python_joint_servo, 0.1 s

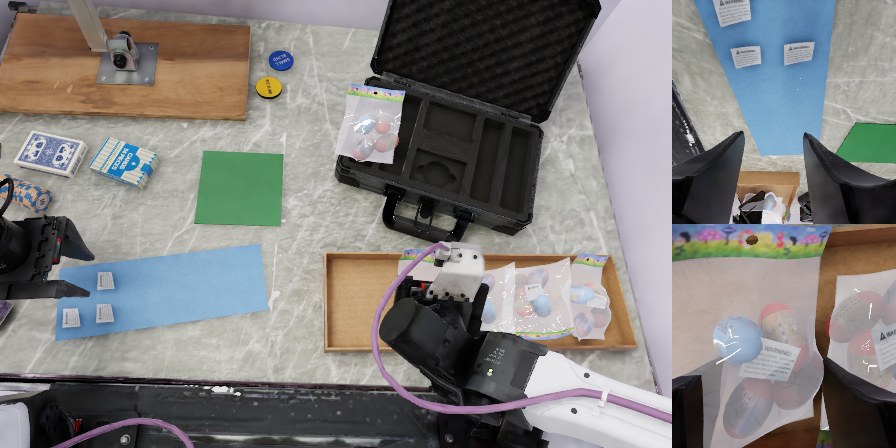R joints 58 60 20 -25 43 52, 179 -195 30, 74 -9 -67, -9 -100 4, 69. L joints 8 74 54 -71 4 -86, 198 286 104, 0 -7 -100, 100 6 0, 46. Camera 13 4 707, 41 -9 -91, 0 -100 9
right.servo_j([1.005, 1.047, 0.351, -0.431, 0.744, 0.907])
right.gripper.move(0.069)
left.servo_j([0.131, 1.287, 0.943, -1.238, 0.067, -1.493])
left.gripper.move(0.046)

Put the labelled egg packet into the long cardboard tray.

right.servo_j([1.005, 1.047, 0.351, -0.431, 0.744, 0.908])
right.gripper.move(0.082)
left.gripper.move(0.047)
